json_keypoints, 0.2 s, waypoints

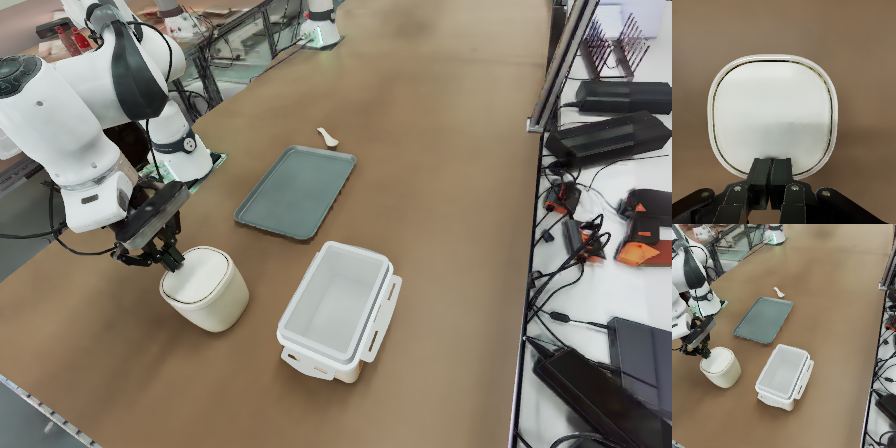R 360 -364 163, 0 0 -100, 0 -100 0, 0. Camera 843 -535 645, -34 56 -76, 91 41 -11
{"arm": {"points": [360.2, -364.5, 283.0, 360.1, -354.3, 163.0, 360.1, -374.6, 163.0]}}

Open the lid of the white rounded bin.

{"arm": {"points": [362.1, -364.3, 279.6, 362.0, -354.3, 159.6, 362.0, -374.4, 159.6]}}
